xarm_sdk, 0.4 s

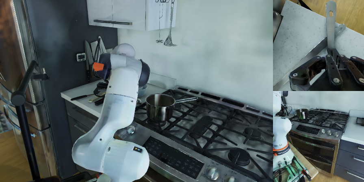R 604 -231 20, -16 17 -97, 73 69 0, 11. Camera -466 156 645, 80 -44 -41, -48 -88 0
arm.set_servo_cartesian([604.2, -231.5, 20.2, 179.9, -13.6, 133.5])
arm.set_gripper_position(104)

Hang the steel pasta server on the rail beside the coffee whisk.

arm.set_servo_cartesian([597.2, -225.8, 54.5, 179.5, -13.9, 133.2])
arm.set_gripper_position(1)
